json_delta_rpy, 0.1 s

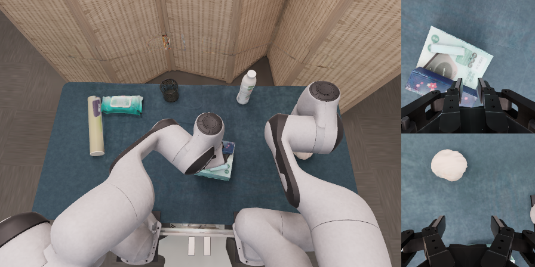R 316 -355 289, -2 -14 -99, -98 18 0, 66. L 267 -33 218, 2 0 -100, -28 96 0, 23. Camera 28 -9 1103, 35 0 -94, 1 -100 1

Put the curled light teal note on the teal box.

{}
